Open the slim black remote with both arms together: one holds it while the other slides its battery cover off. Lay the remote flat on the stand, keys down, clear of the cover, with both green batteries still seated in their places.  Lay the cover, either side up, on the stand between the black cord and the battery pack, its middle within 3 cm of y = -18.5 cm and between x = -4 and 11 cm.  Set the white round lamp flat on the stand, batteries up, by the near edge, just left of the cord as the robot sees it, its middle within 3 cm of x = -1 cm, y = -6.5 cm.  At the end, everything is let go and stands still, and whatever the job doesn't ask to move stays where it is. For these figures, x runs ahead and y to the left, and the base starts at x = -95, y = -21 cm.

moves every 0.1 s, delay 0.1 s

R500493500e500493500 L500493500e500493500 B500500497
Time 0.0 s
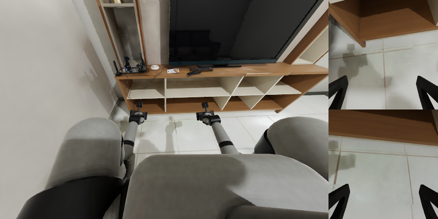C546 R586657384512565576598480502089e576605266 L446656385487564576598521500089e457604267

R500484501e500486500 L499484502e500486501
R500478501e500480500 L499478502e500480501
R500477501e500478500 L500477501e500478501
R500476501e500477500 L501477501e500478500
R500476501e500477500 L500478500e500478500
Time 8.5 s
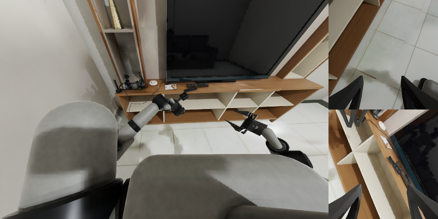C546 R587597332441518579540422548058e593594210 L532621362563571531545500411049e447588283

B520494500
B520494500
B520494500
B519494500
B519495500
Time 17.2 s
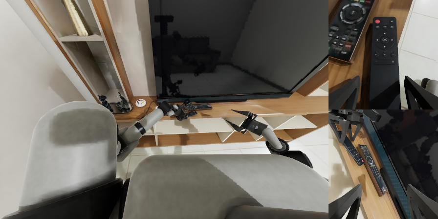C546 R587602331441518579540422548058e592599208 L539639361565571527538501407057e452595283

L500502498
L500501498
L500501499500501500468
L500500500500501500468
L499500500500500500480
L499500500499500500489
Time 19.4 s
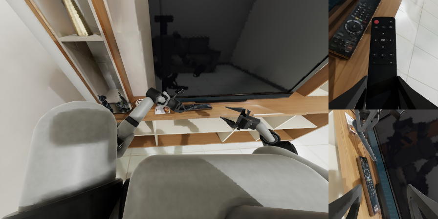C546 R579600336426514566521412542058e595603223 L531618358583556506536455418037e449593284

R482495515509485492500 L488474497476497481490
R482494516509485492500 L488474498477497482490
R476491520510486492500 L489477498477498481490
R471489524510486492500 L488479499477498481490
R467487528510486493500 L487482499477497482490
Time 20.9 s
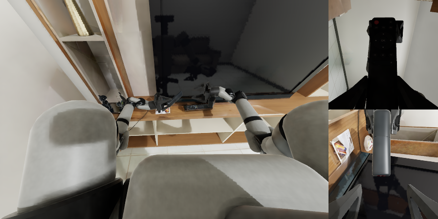C546 R542592365405524519476403504058e595588282 L513600357597478501478403505037e449592287

R497500499 L500495500
R497500499 L500496500
R497499499 L500495500
R497499500 L501496500
L500497500
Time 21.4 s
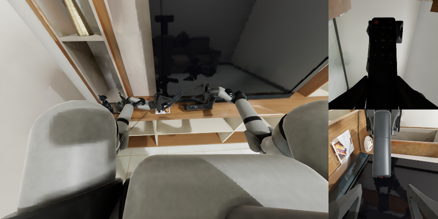C546 R541592365405524518476403504058e594588282 L512600357597478500478403504037e449592287

L500498499e496496500
Le496496500
L500497501
L500497502
L501498501
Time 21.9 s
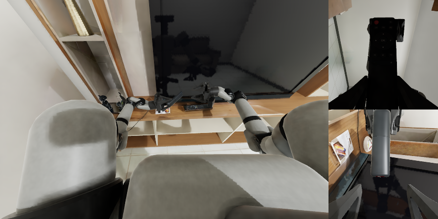C546 R541592365405524518477403504058e594588282 L513600356598478499478403505037e448591287

hold
hold
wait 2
R494501500
R487503501
R478505503
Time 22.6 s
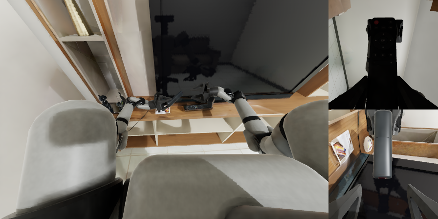C546 R540592365405524518476403503058e593588283 L513599357597478500478403505037e448591287

R476507504
R478506503
R486503503e498502498
R490502503e501499498
R492501503
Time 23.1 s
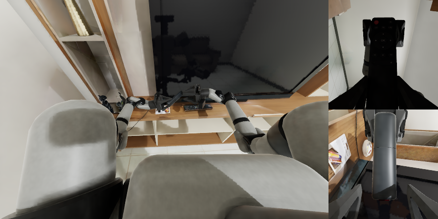C546 R529596365404524517477403503058e587592283 L513599357597478500478403504037e448591287

R493499504
R492497504
R493498503
R495499502e503497499
R494499502e505497499
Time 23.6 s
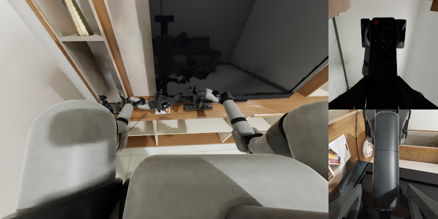C546 R525597366404523517477403503058e586593284 L513599357597478500478403504037e448591287

R495500502
R499497504
R500497502
R501497502
R501497502500501500468
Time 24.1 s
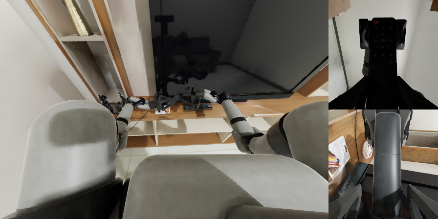C546 R524598366405524517476403504058e586592284 L513599357597478500478403504037e448591287

R501497502500501500468
R501497502500501500480
R500498501500501500491
R500498501500501500491
R500498501500501500491
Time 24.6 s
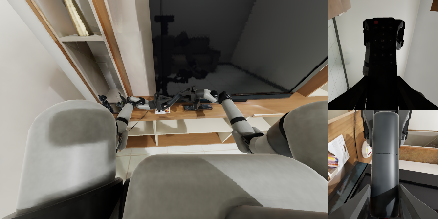C546 R524597367405524518476403503036e587592284 L513599357597478500478403504037e448591287

hold
hold
hold
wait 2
L500499499500500501522
L500499500500500501522
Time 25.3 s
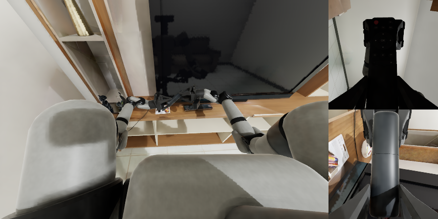C546 R524597367405524519476403504036e587592284 L513599357598478500478403504041e448591287

L500499499500500500517
R500499498
R500499498
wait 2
R507497498 L498500498
R515496497 L496500497
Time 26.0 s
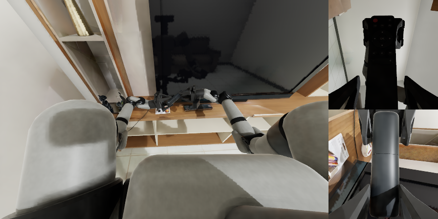C546 R524597367405524518476403504036e588592283 L512599357598478500478402504057e447590287

R522498498496502498490 L491504494505501502500e486493496
R526500500492505497490 L487507492510502504500e478487495
R518509502485509494490 L484512493517503509500
R507516501480511493490e529482485 L484509496524503511500
R501521500477511492490e524484486 L485510496527504512500
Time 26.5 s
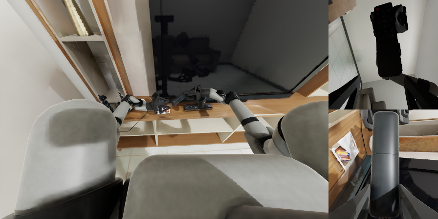C546 R532598367408531522473406520036e596588280 L508603353599486494485402487057e440587284

R503524501477512491490 L485513495526505512500e477480493
R501520502477512492490 L484515495526505512500e479484491
R498521500477512492490 L484513496527505512500
R499522500477512492490 L487512500527504512500
R499518501477512492490 L490512502526504512500
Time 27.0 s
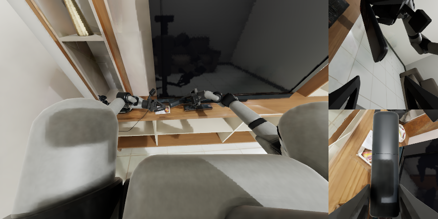C546 R531610368420555524470429564036e604583276 L501610352598515485503422438057e430580281

R498518501477512492490 L494512508525505512500
R497514502478511493490 L497509516526505512500
R497513503478512493490 L500505521526505512500
R495513503478512493490 L501499524527504511500
R493512502478511493490 L502499525528504511500
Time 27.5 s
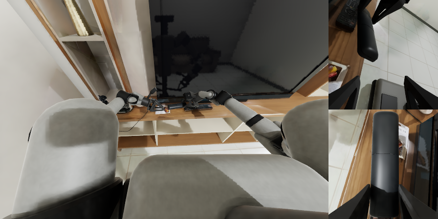C546 R531621368434574513480466592036e602580279 L498616359590542490509459409057e428578280

R493512503477512494490 L504501524528505511500
R495511504480511494490 L507503521524505510500
R494509503483509495490 L510504519521504508500
R495504502489505497490 L516509512513502505500
R497501501494503498490 L521514505507500502500
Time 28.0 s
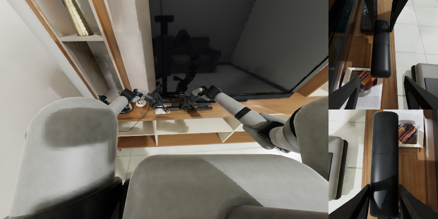C546 R528627369442581499494498600036e596578287 L502619368582557503505497400057e430579281

R499500501497501499490 L518513502
L514508502
L506506501
L503502501
hold
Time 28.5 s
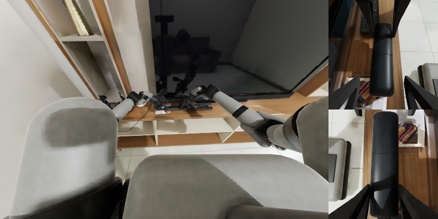C546 R528627369442582497496500600036e595578288 L507622369582558504505500400057e433581282

hold
hold
hold
hold
hold
L502502500500500500487
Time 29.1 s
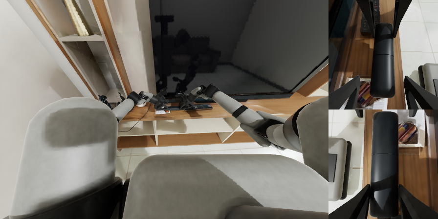C546 R528627369442582497495500600036e595578288 L507622369582558505506500400057e433582282

L503504499500500500487
L504505498499500500492
L504505498
L504506499
L504505499
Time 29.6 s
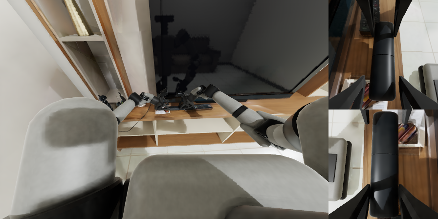C546 R528627369442582497495500600036e595578288 L508625369581558505506500400043e434583283

L503503498
L502500499
hold
hold
L500499499500501500483
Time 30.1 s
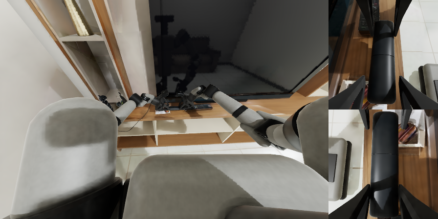C546 R528627369442582497495500600036e595578288 L509626369582558505506500400043e435583283

L500499499500501500483
L500499499500500500491
L500499500500500500493
L500499499500500500493
L500499499500500500493
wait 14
L497498500
L494498500
L487498500
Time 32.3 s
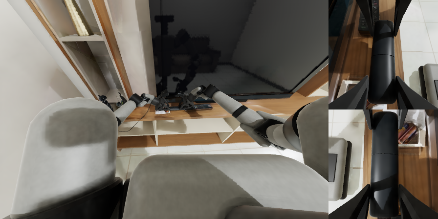C546 R528627369442582497495501600036e595578288 L509626369582558505506500400034e434583282

L481499500
R502499500 L477493500
R502498501 L476487501
R502499501 L482483501
R502499501 L487482502
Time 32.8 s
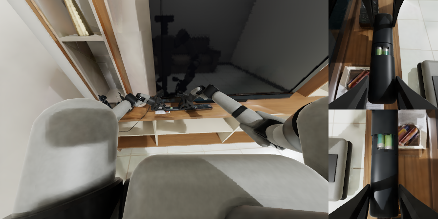C546 R527627369442582496495501600036e594578288 L501624368581558505506500400034e431581280

L493488502
L496492503
L497495502
L497495502
L497495502
L497495502
L498495502
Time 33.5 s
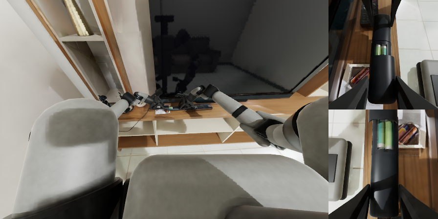C546 R528627369442582497495501600036e594578288 L499622367582558504505500400034e430580280

L499496502
L499497501
L499498501
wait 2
R500499499500503500490 L498500500500496500490
R500500499500506500490 L496501500500493500490
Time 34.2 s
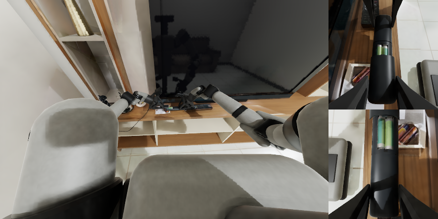C546 R528627369443582497496501600036e595578288 L499621368581558505507500400034e428580278

R501501499501512500490 L490503501501484500490
R501502498500517500490 L486511498499477500490
R501502497500519500490 L482514495499474501490
R501502497500520501490 L481515495499473501490
R501502496500520501490 L482513495499473500490
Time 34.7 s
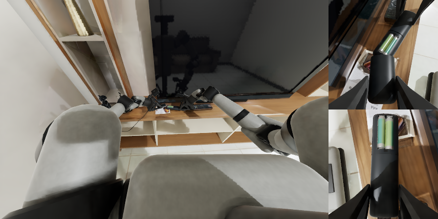C546 R529628369445582515525499597036e596582284 L492622369573557537544502410034e424583269

R501504496499520501490 L483514495499473500490
R499504496499520501490 L484514495499473500490
R497502496500519501490 L484513495499473499490
R495500496500519502490 L485511495499473499490
R496501496500520502490 L486511495499473499490
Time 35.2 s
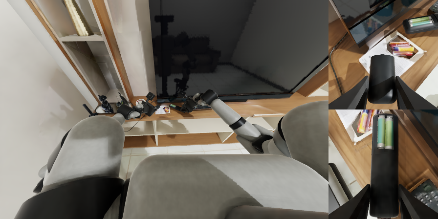C546 R532630368455583533558499581036e591592278 L482627368547558567581502441034e427593258

R497501497500520502490 L486510496500473498490
R496501496500519502490 L486509497500473498490
R498504499501517501490 L489512497500477498490
R497508500501514501490 L492514498500481498490e541528487
R497515501500508501490 L494519500500489499490e536523488
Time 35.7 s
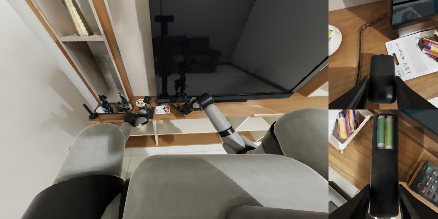C546 R533633367467582546580499560036e581603274 L475632368517557581598501479034e439605252

R497520503500504501490 L498524500499494499490
R499517504 L499520500
R498511503 L500513500
R498503503e501498501 L502505500e514506495
Re502497502 L503503499e514506496
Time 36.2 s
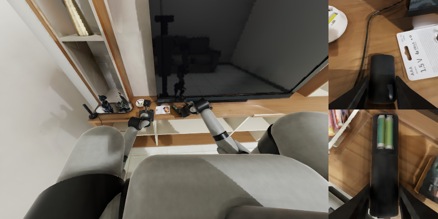C546 R532640368468582548583500556036e576606271 L474639368513557581599501483034e447610249

L502502498
L500499500
hold
R499501500 L499501500
R499502500 L500503499
